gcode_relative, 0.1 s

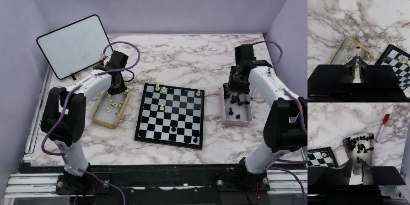R 355 -316 96, 38 -18 -91, -28 -96 8, 29. L 383 191 58, 46 10 -88, 29 -96 4, 11. Camera -169 45 953, 48 -1 -88, -2 -100 1

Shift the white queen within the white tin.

T1 G91 G1 X-0.8 Y-2.0 Z-5.0 A0.1 B0.1 C-0.3 S29.2
T2 G91 G1 X-6.2 Y2.6 Z0.2 A-0.6 B0.3 C3.7 S0.0
